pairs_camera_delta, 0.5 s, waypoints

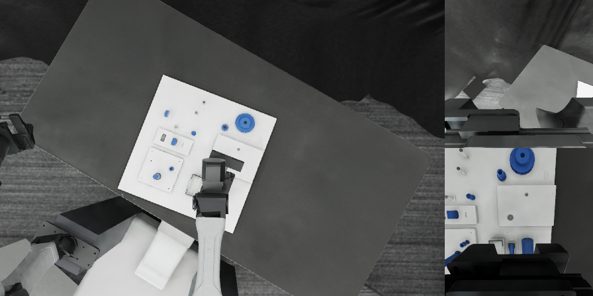R -27 136 1122, 7 -15 99, 93 36 -2, 25. L -529 -46 975, -10 -70 71, 99 -11 4, 74. Camera 1194, 0 -5 -100

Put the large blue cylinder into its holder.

R: position x=+22 y=+25 z=-12 rotation rx=-2.1 ry=-0.4 rz=-2.6 grip=+24 | L: position x=+0 y=+0 z=+0 rotation rx=-0.1 ry=+0.1 rz=+0.0
